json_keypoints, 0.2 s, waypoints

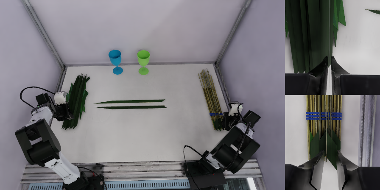R 212 -497 54, 70 -11 -70, -11 -99 4, 20. L 374 379 63, 47 -30 -83, -9 -95 29, 2. Camera -132 26 985, 54 -7 -84, -14 -99 -1
{"right": {"points": [127.4, -483.8, 138.2, 214.2, -476.6, 53.1, 209.7, -516.9, 54.8]}, "left": {"points": [317.4, 414.8, 162.9, 373.1, 368.4, 66.6, 375.2, 389.5, 60.2]}}

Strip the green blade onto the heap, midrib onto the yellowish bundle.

{"right": {"points": [133.4, -493.2, 142.5, 223.4, -492.2, 61.7, 219.9, -522.6, 63.3]}, "left": {"points": [325.1, 419.0, 165.4, 386.8, 368.8, 75.0, 389.8, 387.5, 68.8]}}
